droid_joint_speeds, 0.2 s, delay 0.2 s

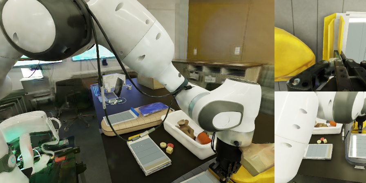R joints -26 54 8 -82 -8 135 -103, 675 -233 107, 0 1 -100, -100 3 0, 3. Camera 299 -452 546, 34 89 -29, 92 -38 -7

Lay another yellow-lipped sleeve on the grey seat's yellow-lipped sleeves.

[0.00, 0.00, 0.00, 0.00, 0.00, 0.00, -0.01, 1.00]
